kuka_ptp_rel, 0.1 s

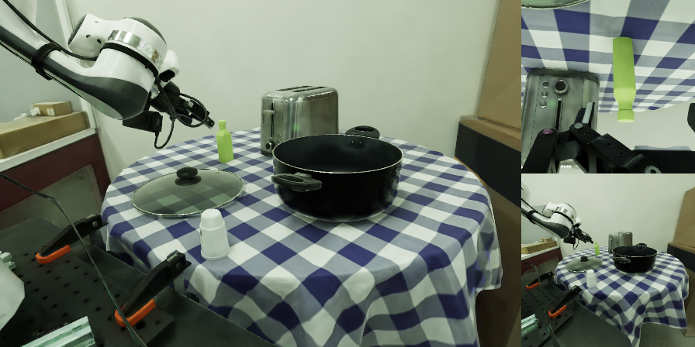R joints 90 65 -71 -141 -31 212 95, 573 179 119, 74 -10 -67, 13 99 0, 88. Camera -9 -398 288, 77 52 -37, 55 -84 -5

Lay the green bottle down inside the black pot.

PTP_REL {A1 -4.52, A2 -0.82, A3 1.76, A4 3.27, A5 -3.26, A6 -0.23, A7 0.10}
